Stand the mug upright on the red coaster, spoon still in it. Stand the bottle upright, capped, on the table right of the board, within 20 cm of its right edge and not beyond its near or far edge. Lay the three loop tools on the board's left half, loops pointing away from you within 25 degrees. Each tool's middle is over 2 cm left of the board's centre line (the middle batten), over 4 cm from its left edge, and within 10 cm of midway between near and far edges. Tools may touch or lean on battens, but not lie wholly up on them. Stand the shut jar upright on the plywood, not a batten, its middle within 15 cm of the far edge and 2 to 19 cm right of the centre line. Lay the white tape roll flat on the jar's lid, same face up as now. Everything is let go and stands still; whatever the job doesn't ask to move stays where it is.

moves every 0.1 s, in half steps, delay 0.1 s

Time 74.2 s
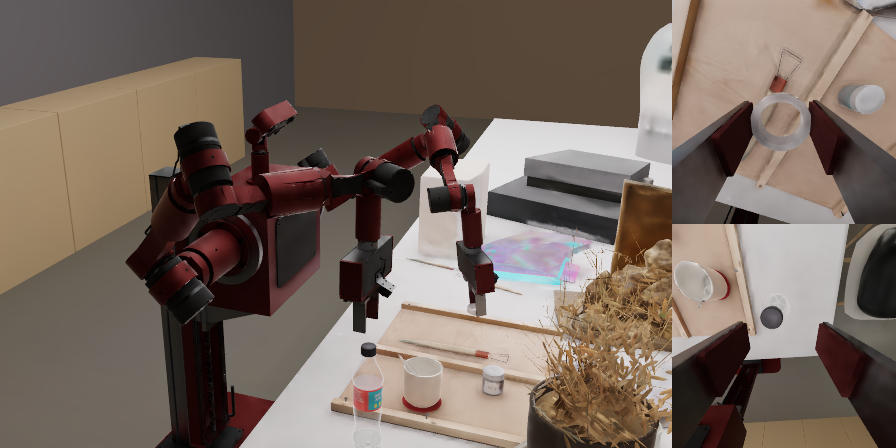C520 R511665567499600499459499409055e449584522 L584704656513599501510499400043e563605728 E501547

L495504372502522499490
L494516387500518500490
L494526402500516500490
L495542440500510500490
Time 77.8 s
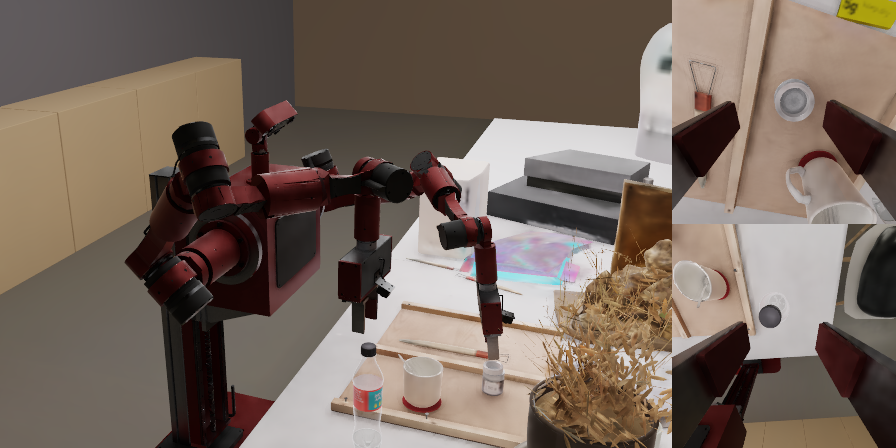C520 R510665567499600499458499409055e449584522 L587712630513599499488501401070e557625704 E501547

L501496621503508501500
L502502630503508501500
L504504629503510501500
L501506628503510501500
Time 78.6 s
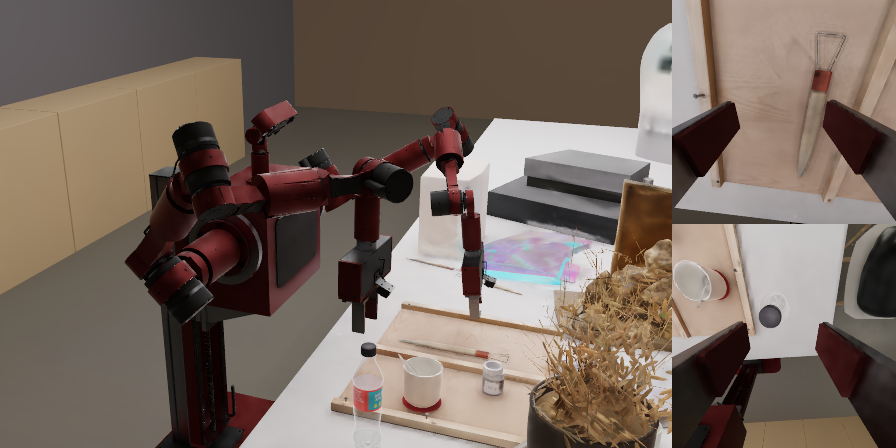C520 R510665567499600499459499409055e449584522 L586714682511599502474505403070e574608751 E501547

L499506627503508501500
L499508629503508501500
L499508629503510501500
L499508629503510501500
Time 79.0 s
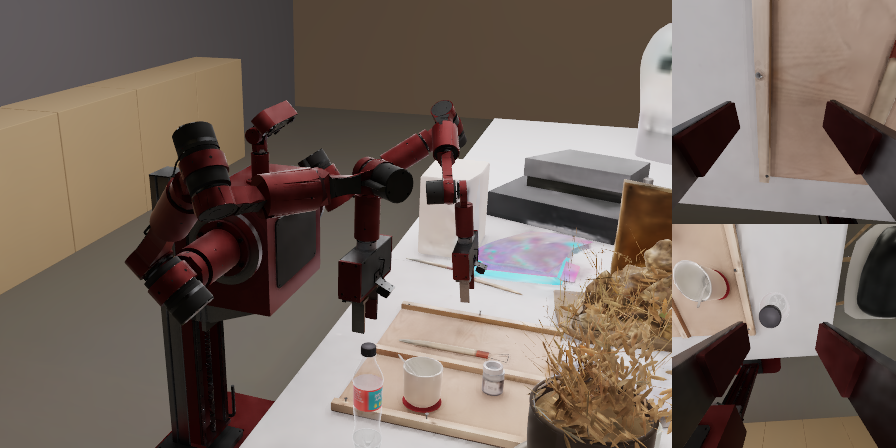C520 R510665567499600499459499409055e449584522 L586716709510599503467506406070e575609777 E501547

L499506627501508504500
L497508627501508504500
L497508629503508501500
L499508629503508501500
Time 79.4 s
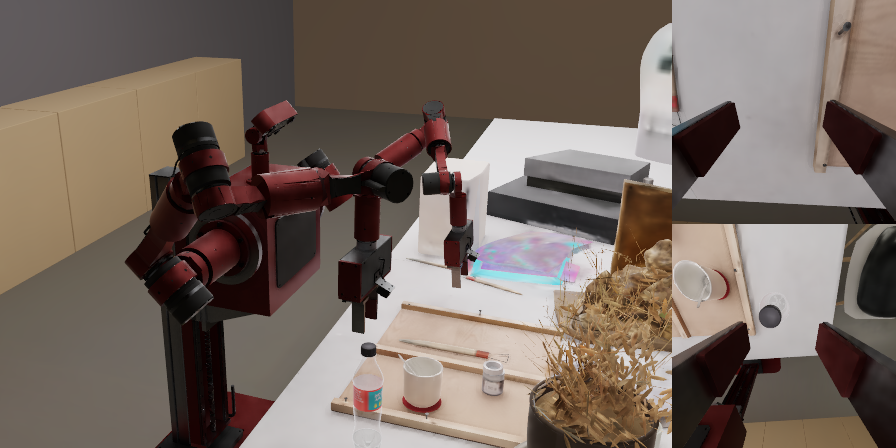C520 R510665567499600499459499409055e449584522 L585718736509600505460508409070e570615805 E501547

L499508627501508502500
L497508627501508502500
L497508627501508502500
L496510625501506504500
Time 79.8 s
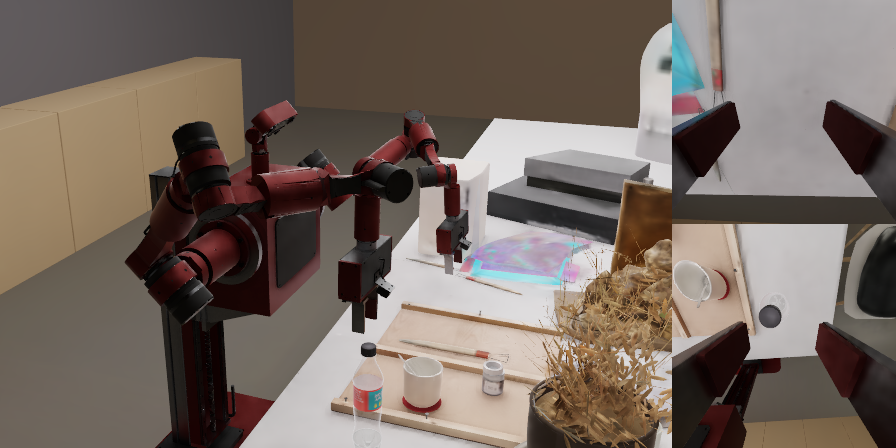C520 R510665567499600499459499409055e449584522 L585719764508599506452509412070e557629832 E501547

L496510625501506504500
L496508619501506502500
L497508610501506502500
L498508586500504500500
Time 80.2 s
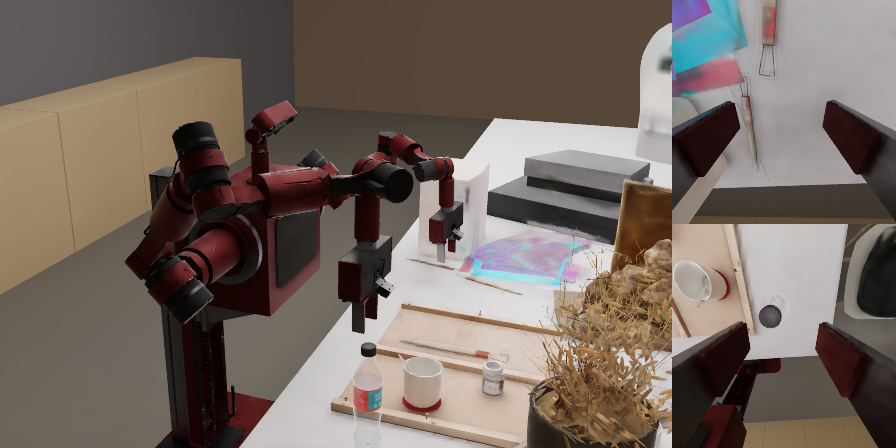C520 R510665567499600499459499409055e449584522 L584721790506600508446510416070e539648850 E501547

L497506567500502500500
L499504548
L497502533501502502500
L497500516
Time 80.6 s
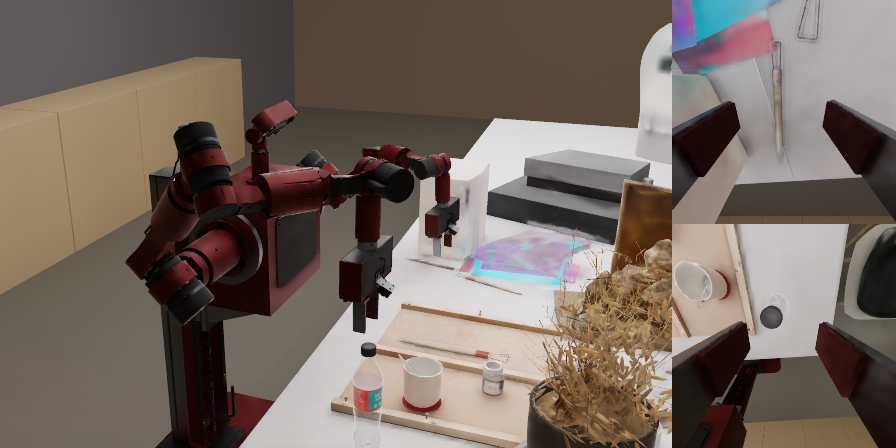C520 R511665567499600499459499409055e449584522 L583723804505600508444510417070e528660855 E501547

L501498504e498512501
Le500510500
hold
hold
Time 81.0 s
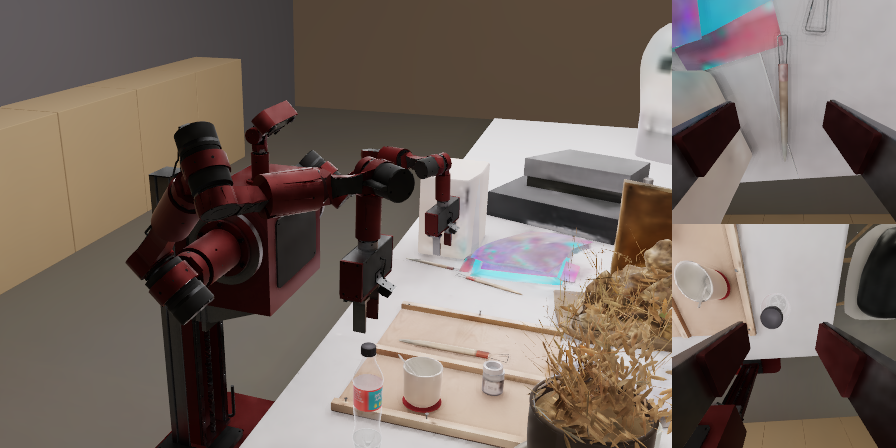C520 R511665567499600499459499409055e449584522 L583723805505600508444510418070e528662856 E501547

hold
hold
hold
hold
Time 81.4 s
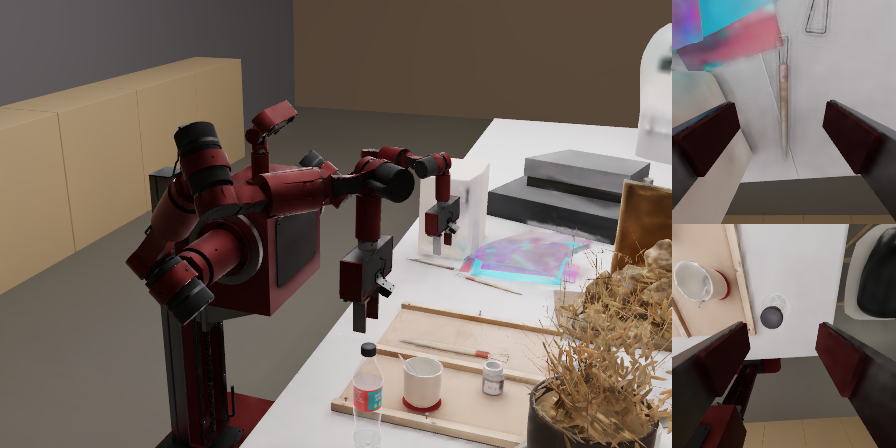C520 R511665567499600499459499409055e449584522 L583722805505600508444510417070e527662856 E501547

hold
L499514503499500498460
L497530503499500498460
L495546504500500500483
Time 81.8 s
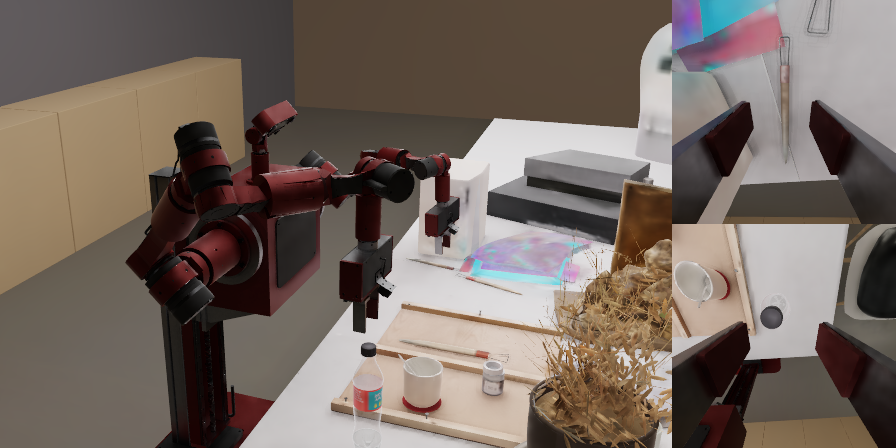C520 R511665567499600499459499409055e449584522 L584724806506599508445510417041e527664856 E501547

L498558505
L498552505
L498542505
L499526503
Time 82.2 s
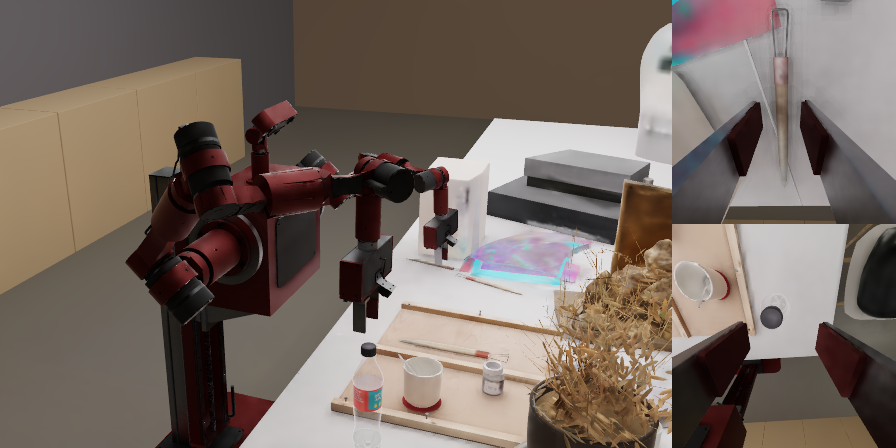C520 R511665567499600499459499409055e449584522 L583734806506599508444510418031e525666856 E501547

L500516500
L500508500
hold
hold
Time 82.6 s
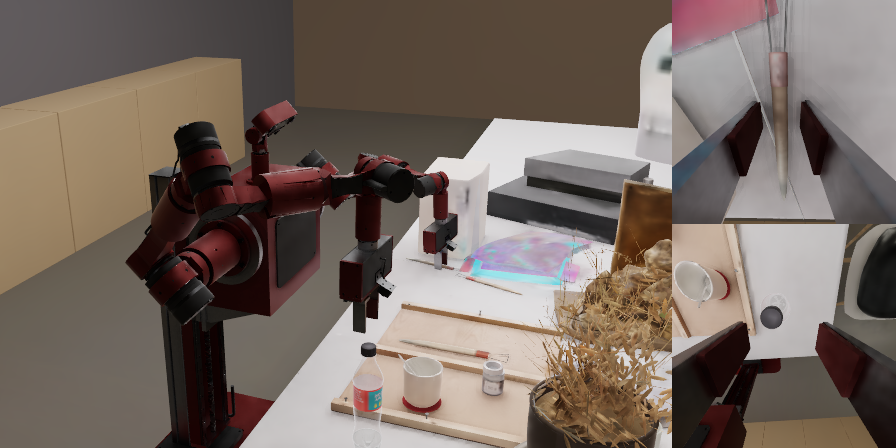C520 R511665567499600499459499409055e449584522 L583738806506599508444510418031e524667857 E501547

hold
L500498500500500500469
L500498500500500500469
L500500500500500500490
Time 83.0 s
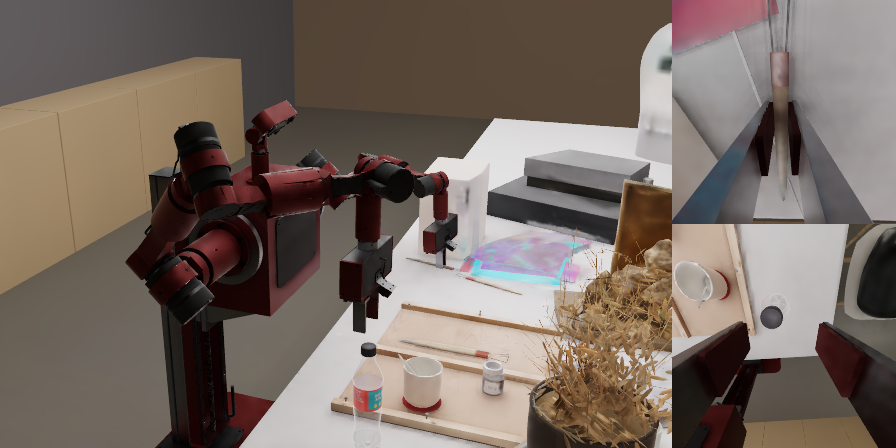C520 R511665567499600499459499409055e449584522 L583738806506599508444510418011e524667857 E501547

L500500500500500500490
L500498500500500500490
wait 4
L500486500
L500472500
L501448491
L501428480
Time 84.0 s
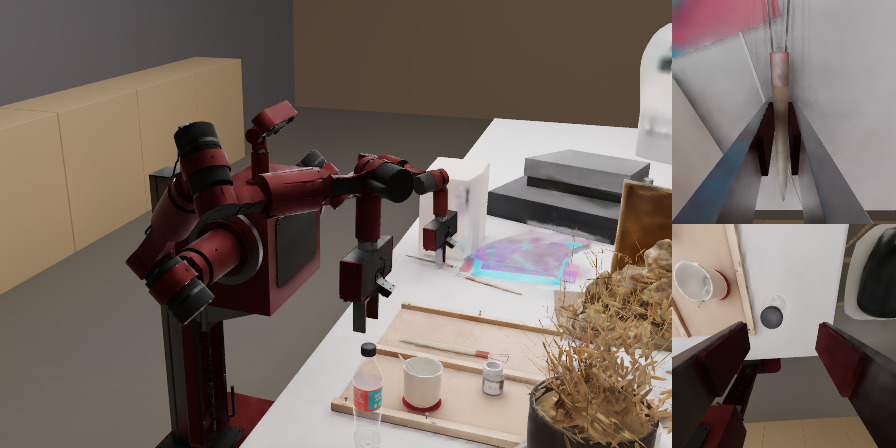C520 R511665567499600499459499409055e449584522 L582734806506600508444510417011e525665856 E501547

L504438447500496500490
L504456418
L503478392500496500490
L502492378
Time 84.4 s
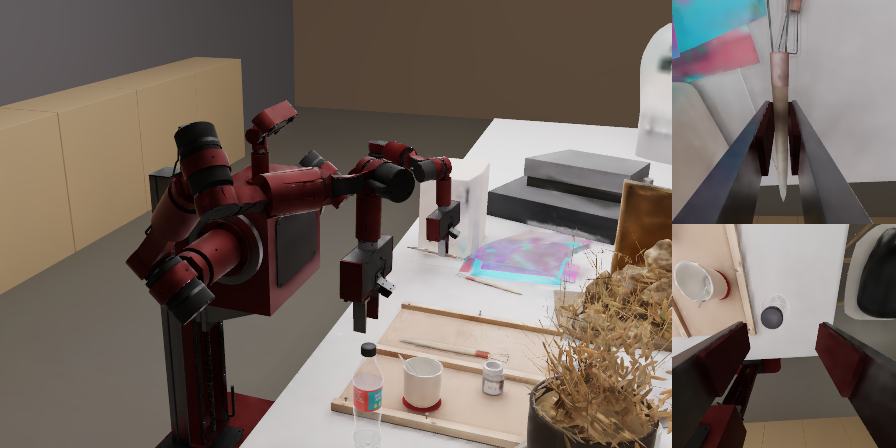C520 R511665568499600499459499409055e449584522 L583723793506600507448509415011e536651851 E501547

L500498372503498501490
L500500372503496501490
L500502372502496499490
L499500370502496499490e579402349
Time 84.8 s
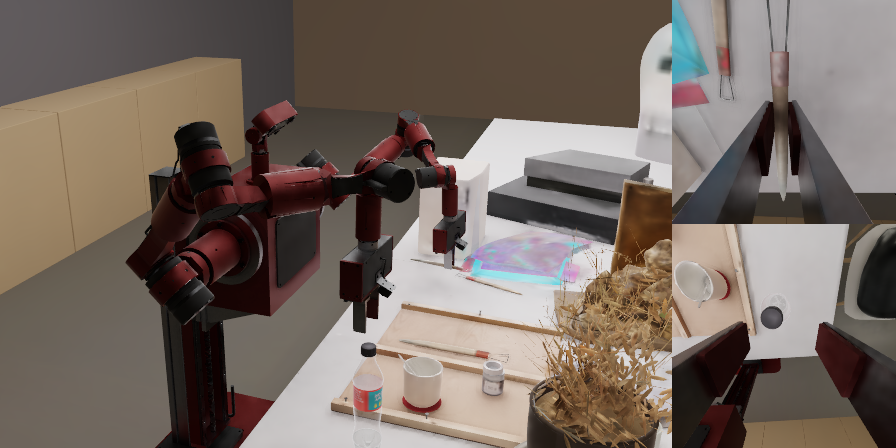C520 R511665567499600499459499409055e449584522 L583722766506600508451509413011e557625830 E501547

L499500370501496502490e566416343
L501500371501496502490
L501502370500496500490
L498502368502496499490
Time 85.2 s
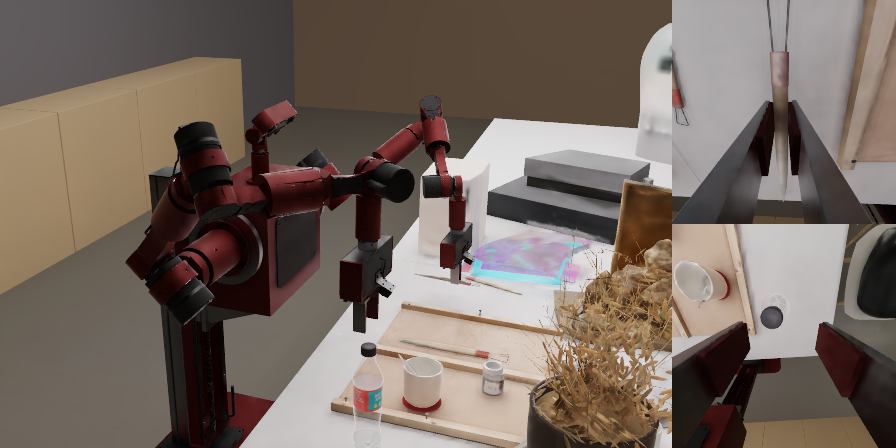C520 R511665567499600499459499409055e449584522 L584722738505600508455509411011e570610799 E501547

L499500370503496501490
L499500370501496502490
L497502377500494500490
L497502384
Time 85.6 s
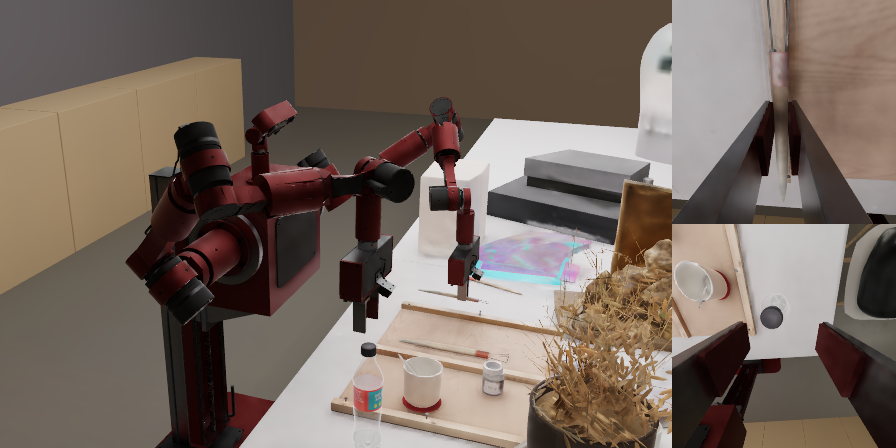C520 R511665567499600499459499409055e449584522 L584722711504600508459509409011e574606770 E501547

L497504394500496500490
L498506403
L499520422501496502490
L497534435
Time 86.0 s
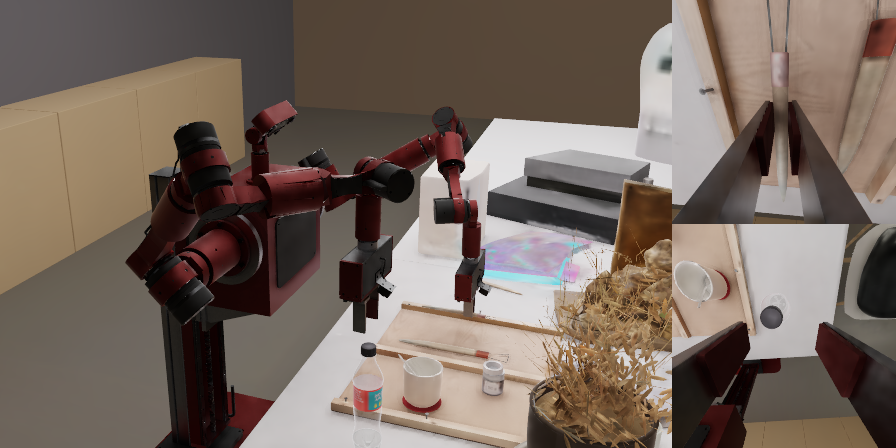C520 R511665567499600499459499409055e449584522 L585723689504600508462509408011e574609750 E501547

L498544460
L497548480
L497542493
L499534498
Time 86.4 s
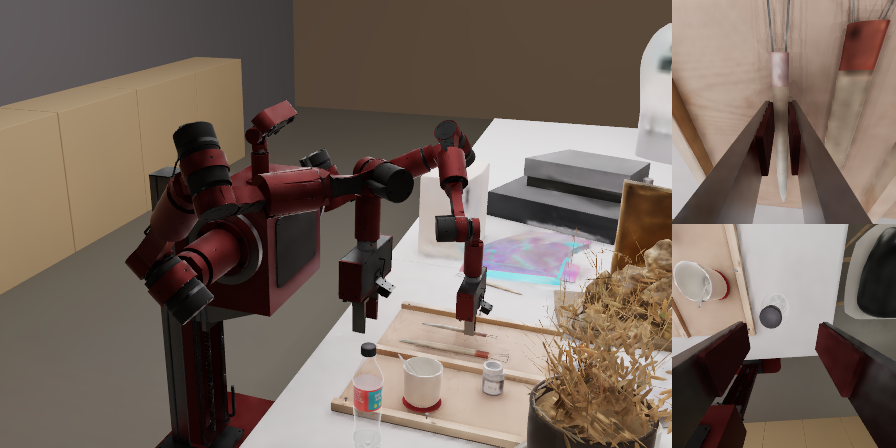C520 R510665567499600499459499409055e449584522 L584732681503600508462509408011e575615740 E501547

L500522500
L500514500
L500506500
hold
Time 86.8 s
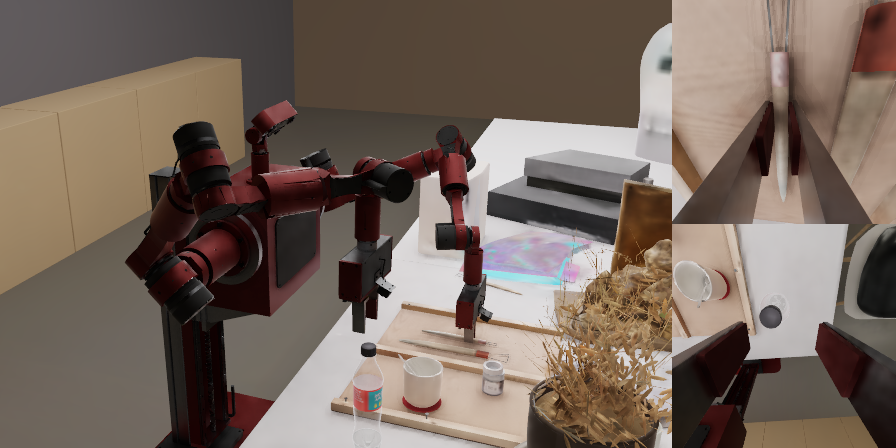C520 R510665567499600499459499409055e449584522 L584736681503600508462509408011e575618739 E501547

hold
hold
L500500500500498500534
L500500500500498500534
L500500500500500500518
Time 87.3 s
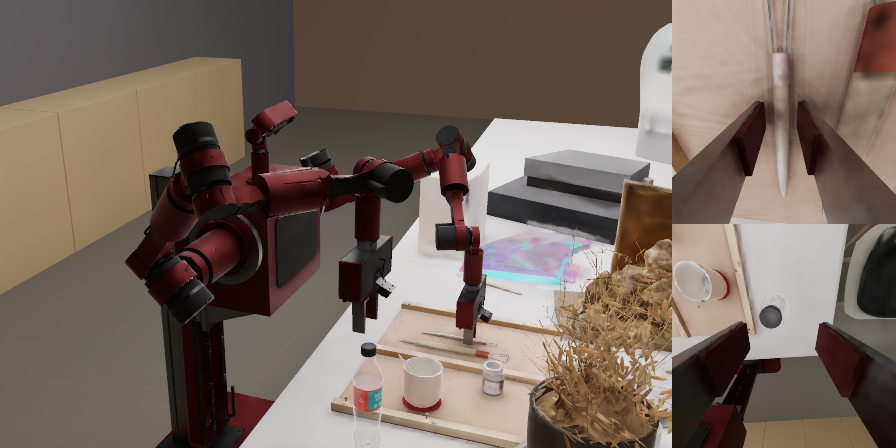C520 R510665567499600499459499409055e449584522 L584736681503600509463509408035e575618739 E501547

hold
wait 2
L500484500
L500470500
L505444507
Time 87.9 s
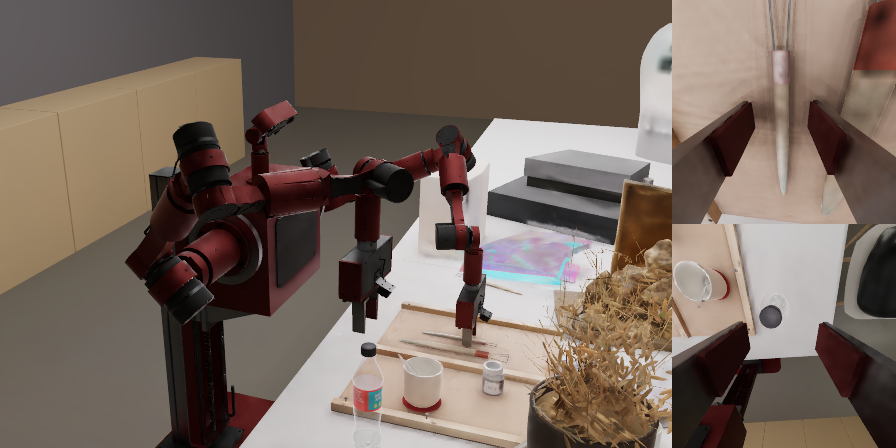C520 R510665567499600499459499409055e449584522 L584735681503600509463509408044e575617740 E501547

L507422514
L521432545497506499500
L534450573498508501500
L546476600498510501500
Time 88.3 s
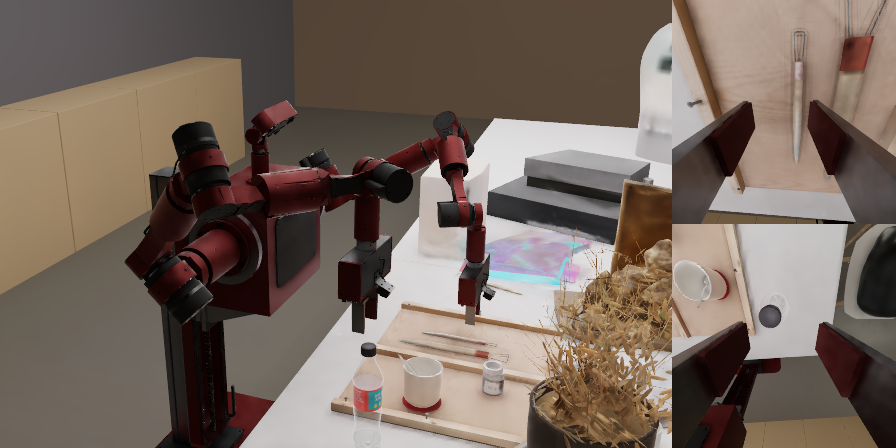C520 R510665567499600499458499409055e449584522 L587721687503600508460508409044e575610749 E501547

L553496617496512501500
L555502623496510501500
L555504623496510501500
L555504623497512503500e497534629
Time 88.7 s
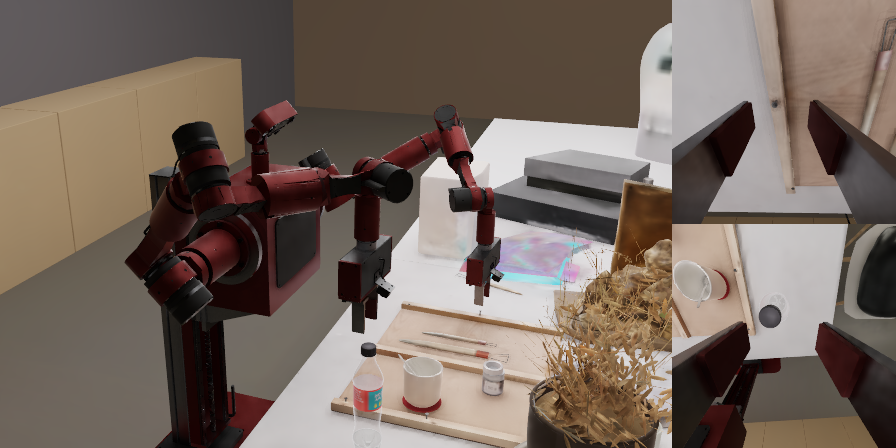C520 R510665567499600499458499409055e449584522 L598721711503600506451506413044e577612774 E501547

L555504623497512503500
L555506623494510502500
L553506623494510502500
L551504618496510501500
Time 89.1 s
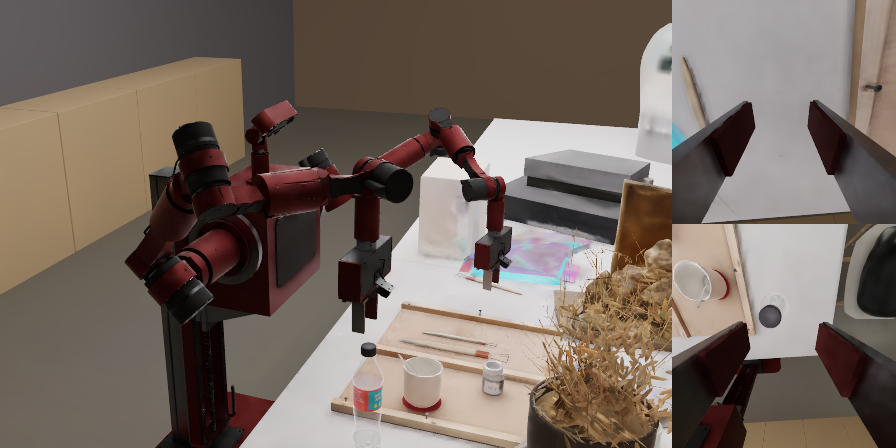C520 R510665567499600499459499409055e449584522 L609722737501600503442503418044e575619799 E501547

L549504612496508501500
L541504591496506501500
L532504573498506501500
L520502548
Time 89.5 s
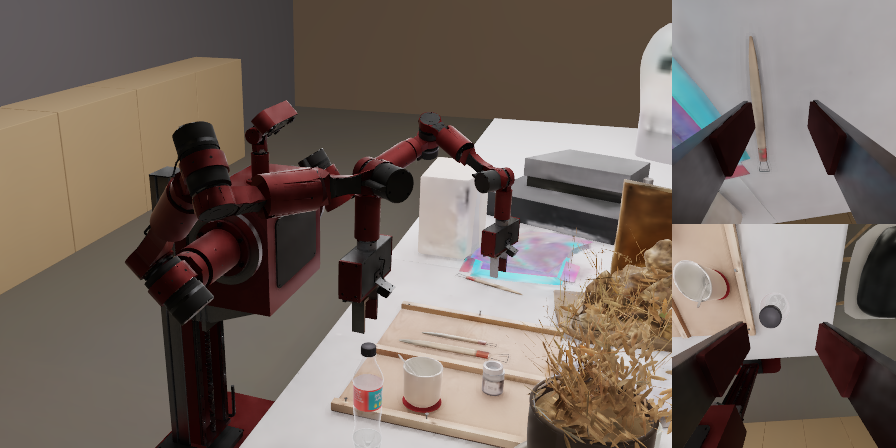C520 R510665567499600499459499409055e449584522 L618723759500600500437500422044e569625814 E501547

L511500530
L505500513
L503498503
hold
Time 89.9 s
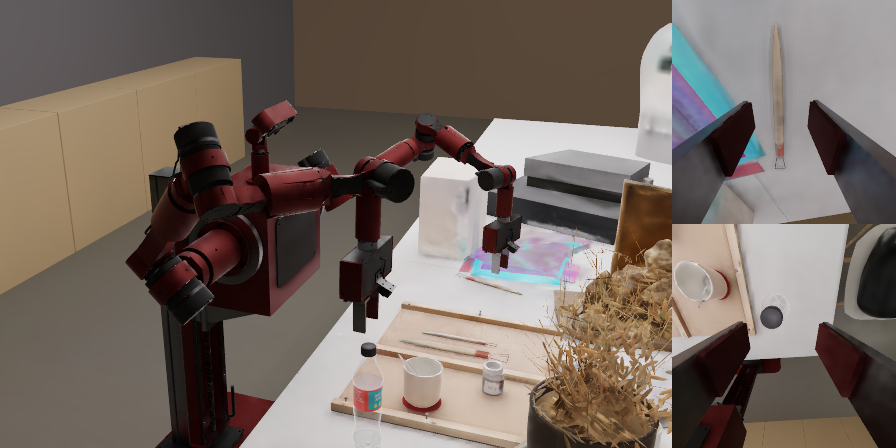C520 R511665567499600499459499409055e449584522 L621723764501600500436500423044e568627818 E501547

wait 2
L491502510500502500500
L482502520
L476520526
L475538531498502501500
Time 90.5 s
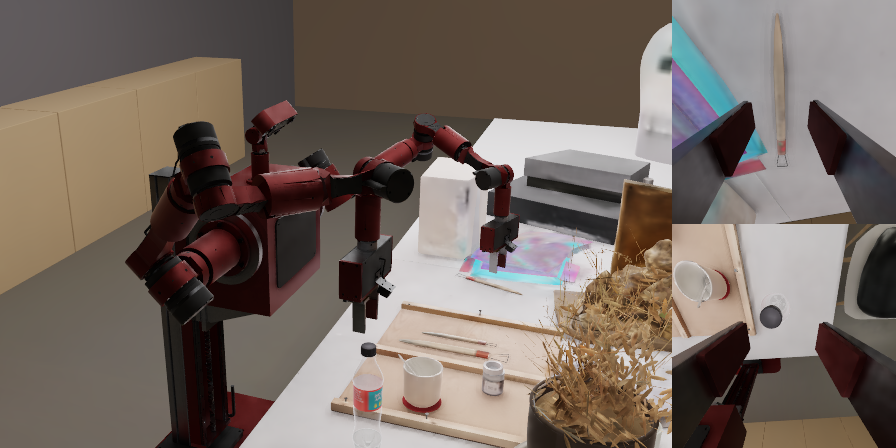C520 R510665567499600499459499409055e449584522 L619723767501600500436501424044e566628820 E501547

L484550519
L496554506
L498546501
L498536501
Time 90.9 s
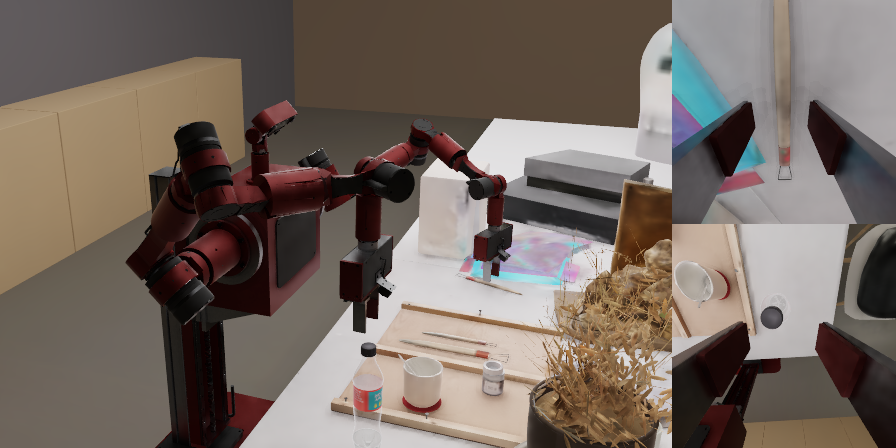C520 R511665567499600499459499409055e449584522 L616733771500600499435500424044e565633824 E501547

L500524500
L500514500
L500506500
hold
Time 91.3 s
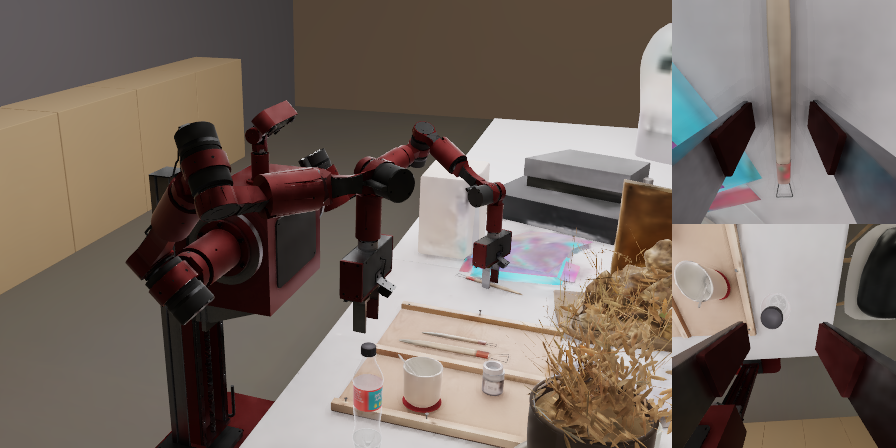C520 R511665567499600499459499409055e449584522 L616738771500600499435500424044e566634824 E501547

hold
hold
L500500500500500500460
L500500500500500500460
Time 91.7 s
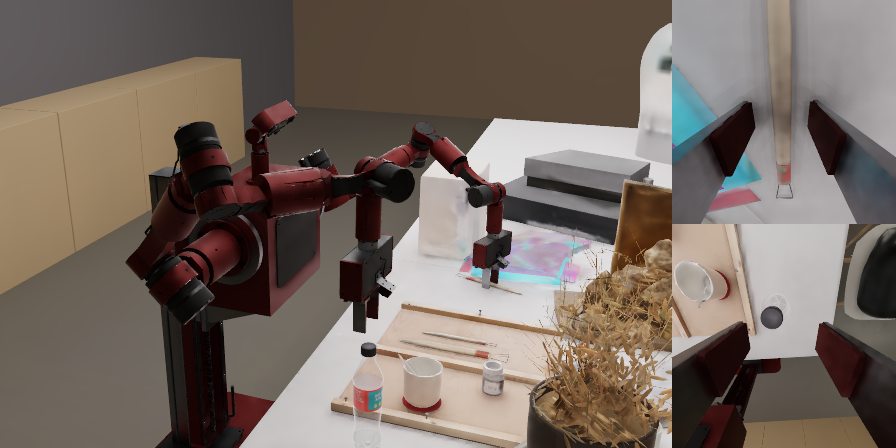C520 R511665567499600499459499409055e449584522 L616738771500600499435500424033e566634824 E501547

L498500501500500500479
L500498500500500500487
L500498500500500500487
L500500500500500500487
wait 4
L500486500
L500470500
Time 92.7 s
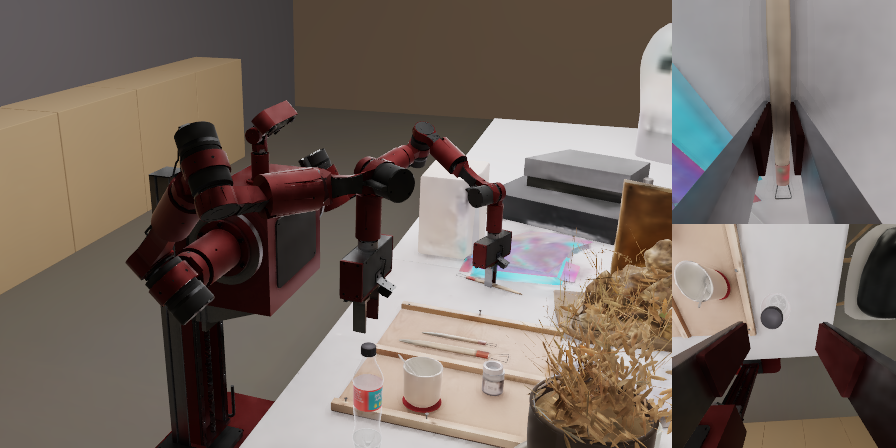C520 R511665567499600499459499409055e449584522 L616738771500600500435500424014e566634824 E501547

L497446491500510500490
L492428484500520500490
L482440464500540500490
L476460447500558500490
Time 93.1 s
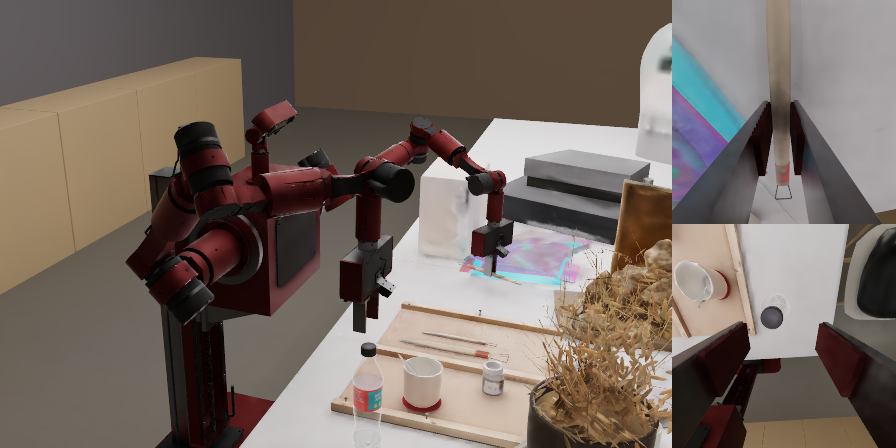C520 R511665567499600499459499409055e449584522 L614727768500600500427500432014e565630824 E501547

L471480438500570500490
L467490433501576497490
L464496432501576497490
L464500432500578500490
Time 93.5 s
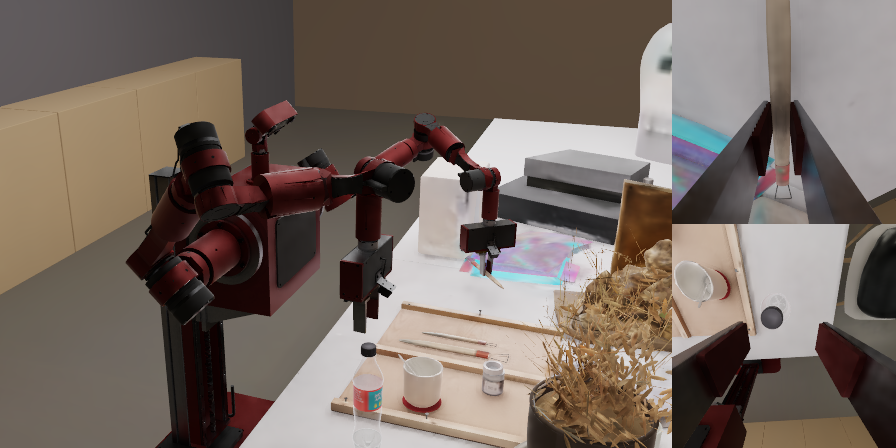C520 R511665567499600499459499409055e449584522 L608723755501600500402501479014e567626818 E501547

L465500430501578502490
L464500430500576500490
L464500430500576500490
L464500432500578500490e520482446
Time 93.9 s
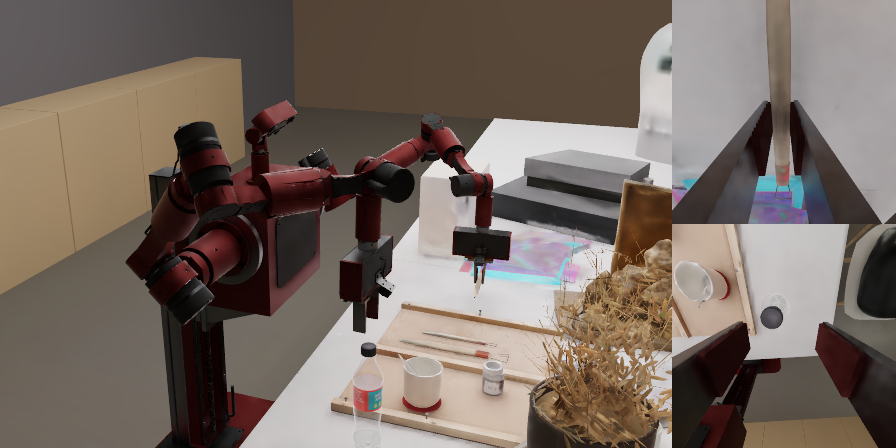C520 R511665567499600499459499409055e449584522 L600722741501600500407501537014e572624809 E501547

L466500432500578500490
L466500432502578499490
L465498430502578499490
L463502430500576500490
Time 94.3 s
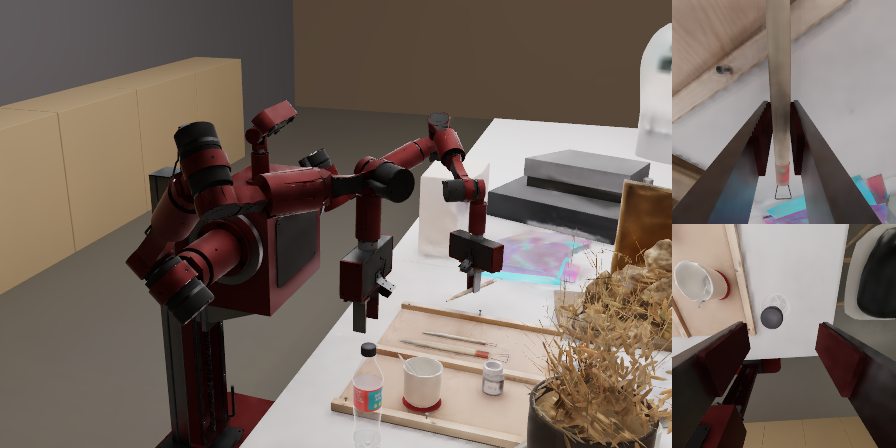C520 R511665567499600499459499409055e449584522 L593722726501600500444500583014e576622797 E501547

L465502434500572500490
L466500438500570500490
L470504443500564500490
L472508448500558500490
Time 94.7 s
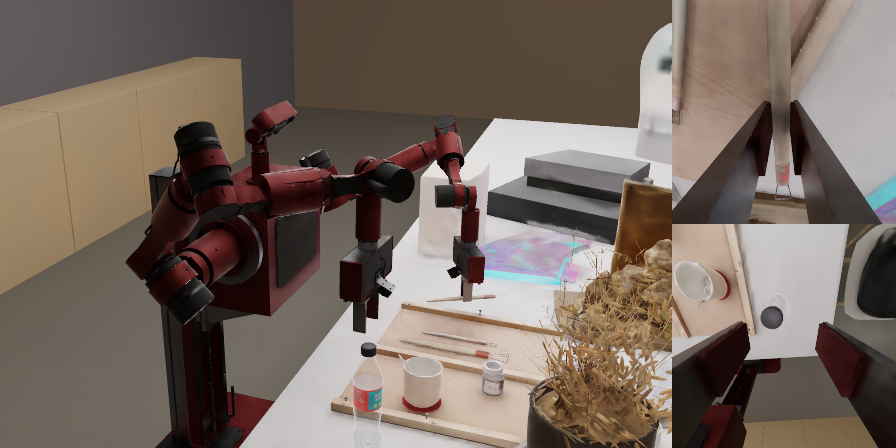C520 R511665567499600499459499409055e449584522 L586723713501600500496500600014e579622786 E501547

L475520456500550500490
L478528459500544500490
L485540471500532500490
L489548483500520500490
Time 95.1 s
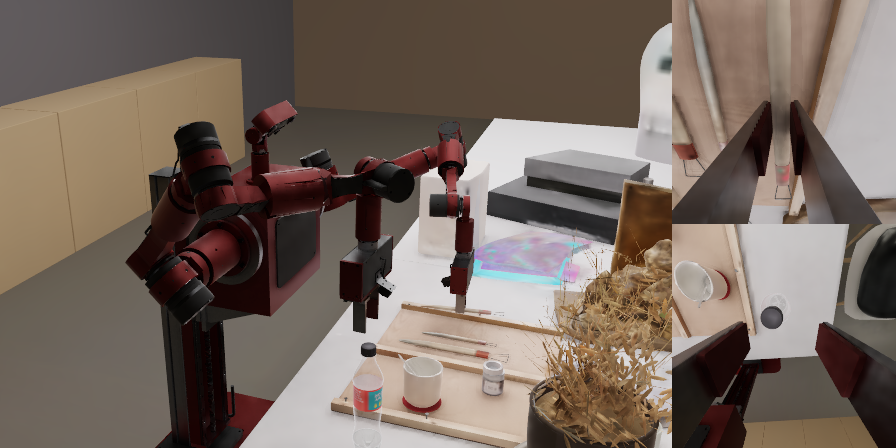C520 R511665567499600499459499409055e449584522 L581727703501600499531500595014e581624777 E501547

L493544494501510502490
L497536499
L500522500
L500514500
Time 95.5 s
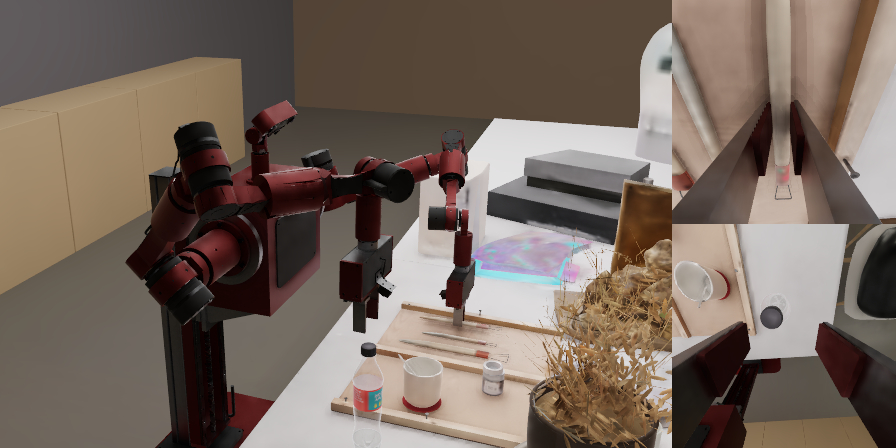C520 R511665567499600499459499409055e449584522 L580735702500600500537500593014e582629773 E501547

L500506500
hold
hold
hold
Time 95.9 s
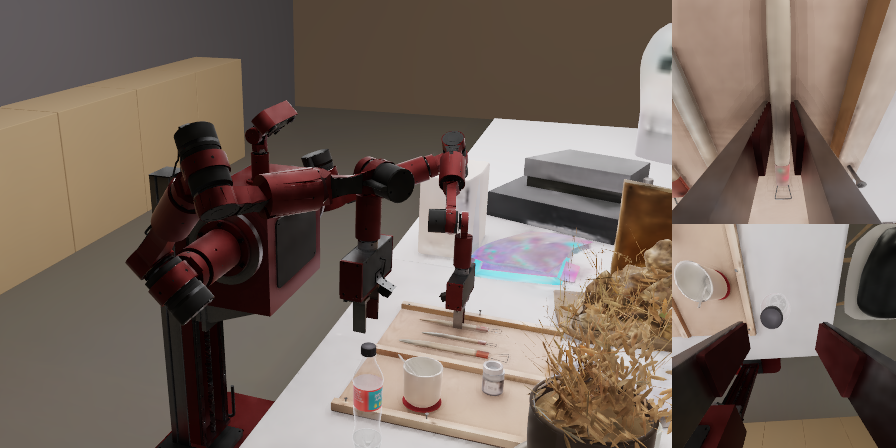C520 R511665567499600499459499409055e449584522 L580737702500600499537500593014e583630773 E501547

L500500500500500500530
L500500500500500500530
L500500500500500500516
hold
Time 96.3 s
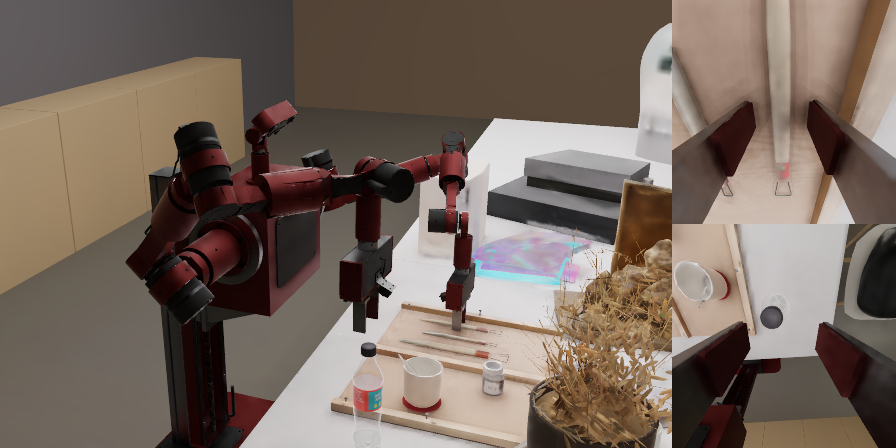C520 R511665567499600499459499409055e449584522 L580737702500600499537500593043e583630773 E501547

hold
hold
L500484500
L500468500
L499434509
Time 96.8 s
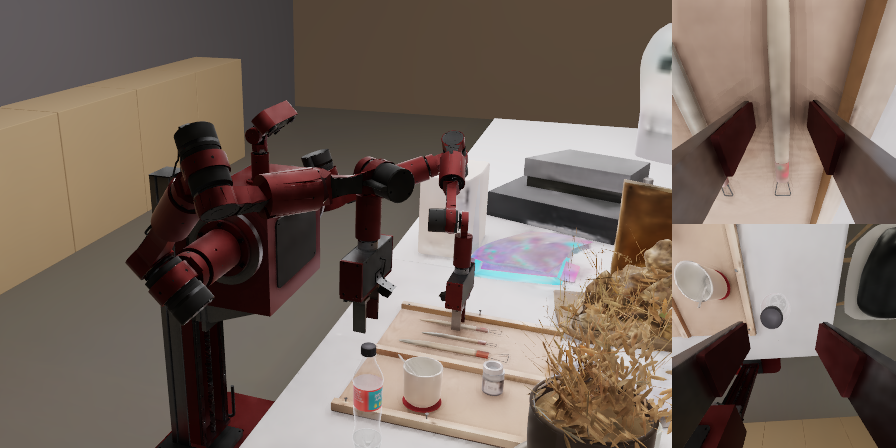C520 R511665567499600499459499409055e449584522 L580735702500600500537500593043e582629774 E501547

L501404519
L502402552
L503412582
L504436584
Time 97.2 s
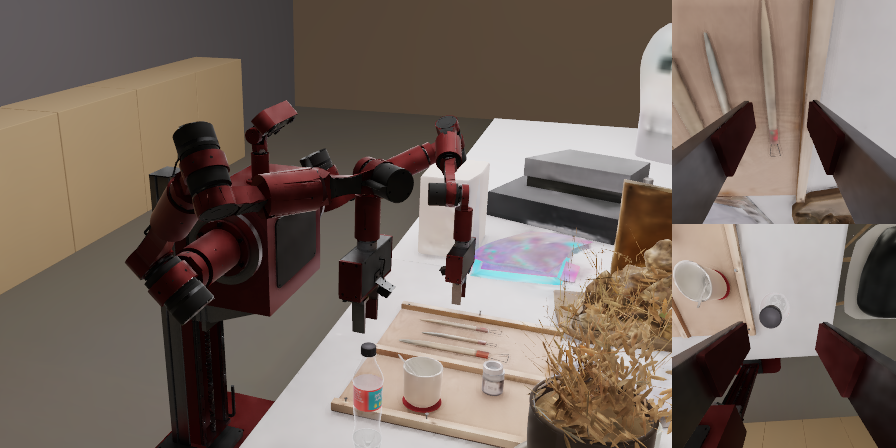C520 R510665567499600499459499409055e449584522 L580717709500600500538500592043e579620783 E501547

L504454573
L502472551
L501482532
L501492515
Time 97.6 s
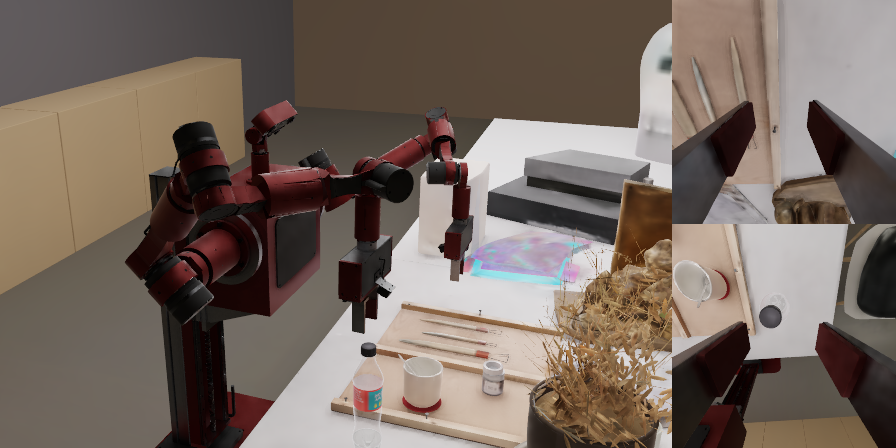C520 R510665567499600499459499409055e449584522 L581709723500600500537500593043e574618798 E501547

L501498504
hold
hold
hold
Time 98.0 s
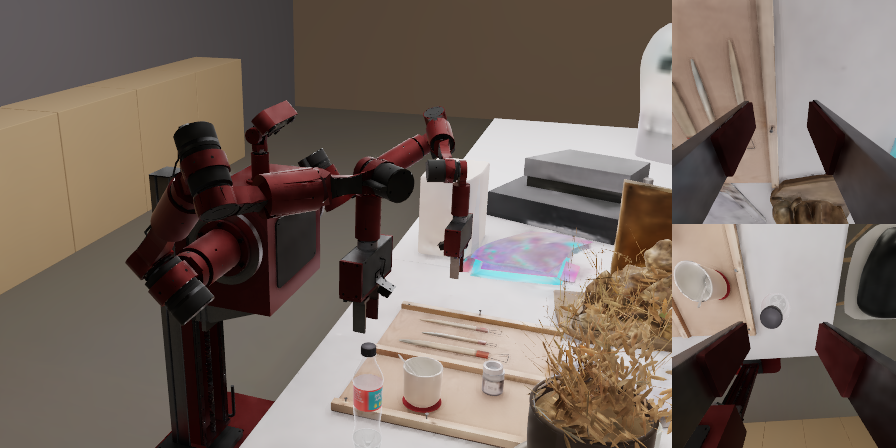C520 R511665567499600499459499409055e449584522 L581708724500600499537500593043e573618800 E501547

hold
hold
hold
hold
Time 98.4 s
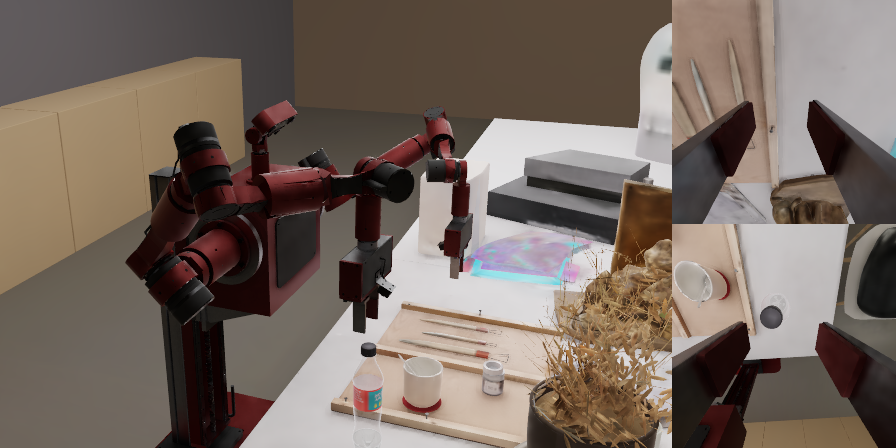C520 R511665567499600499459499409055e449584522 L581708724500600499537500593043e573618800 E501547

hold
hold
hold
hold
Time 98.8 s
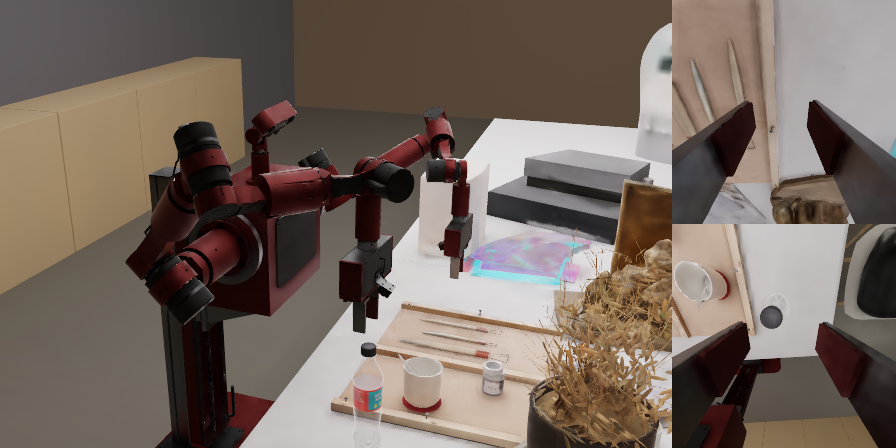C520 R511665567499600499459499409055e449584522 L581708724500600499537500593043e573618800 E501547

hold
hold
hold
hold
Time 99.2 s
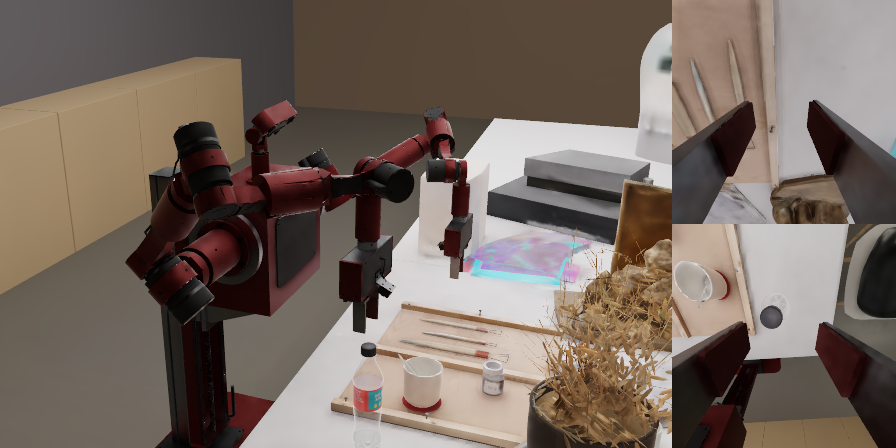C520 R511665567499600499459499409055e449584522 L581708724500600499537500593043e573618800 E501547

done
